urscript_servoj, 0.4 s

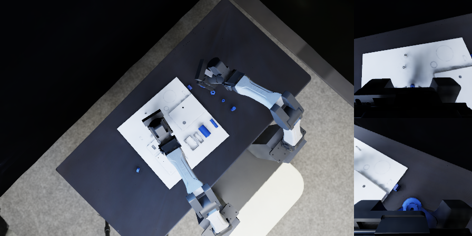R joints 0 121 84 -18 -15 -19, 492 -218 28, 55 26 -79, 41 -91 0, 50. L joints -17 128 98 -26 0 0, 500 99 28, 53 -16 -84, -29 -96 0, 33. Camera 402 99 1428, 5 -6 -100, -75 -66 0
servoj([0.0048, 2.1039, 1.4676, -0.3209, -0.2574, -0.3374]) # right
rq_move(82) # right
servoj([-0.2881, 2.2396, 1.7088, -0.4600, 0.0047, 0.0034]) # left
rq_move(141) # left

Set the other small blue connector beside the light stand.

servoj([0.0242, 2.0138, 1.5196, -0.4106, -0.2279, -0.2926]) # right
rq_move(83) # right
servoj([-0.2882, 2.2429, 1.7076, -0.4596, -0.0001, -0.0008]) # left
